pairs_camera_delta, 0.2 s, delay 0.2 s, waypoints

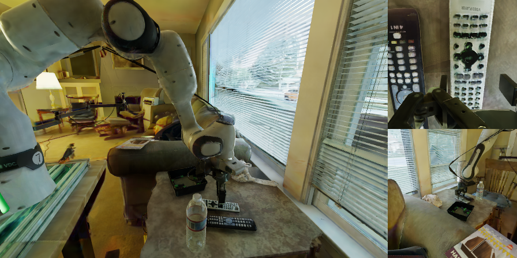R 111 306 675, -1 96 28, 7 -28 96, 68. Camera 520, 2 -96 -28

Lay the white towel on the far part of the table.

position x=+21 y=-102 z=+76 rotation rx=+2.6 ry=-11.0 rz=-9.6 grip=+12
